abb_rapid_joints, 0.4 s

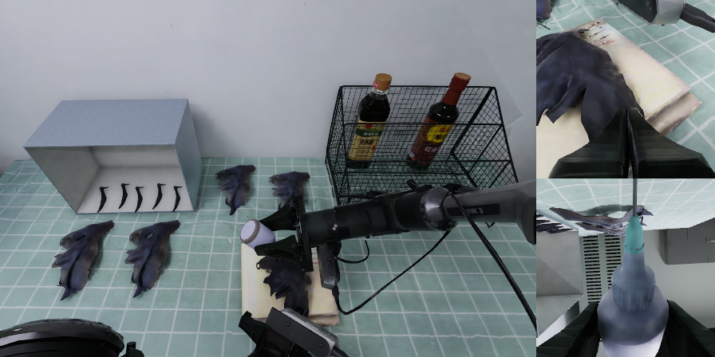R joints 20 116 -57 97 65 37, 296 38 129, -2 97 -26, -100 -1 3, 43. L joints -82 115 -29 -51 -55 4, 197 -21 35, 73 -46 -51, -53 -85 1, 0. Camera 26 38 561, 69 -2 -72, -2 -100 1
T_ROB_R: MoveAbsJ [20.1,115.7,-56.7,97.0,64.8,37.5], vmax, fine, tool0;
T_ROB_R: g_MoveTo 42.7;
T_ROB_L: MoveAbsJ [-81.8,114.9,-29.3,-50.6,-55.4,3.7], vmax, fine, tool0;
T_ROB_L: g_MoveTo 0.0;

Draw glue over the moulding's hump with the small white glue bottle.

T_ROB_R: MoveAbsJ [21.6,101.7,-57.8,70.6,46.0,30.4], vmax, fine, tool0;
T_ROB_R: g_MoveTo 37.1;
T_ROB_L: MoveAbsJ [-82.6,105.5,-26.8,-55.9,-50.9,10.6], vmax, fine, tool0;
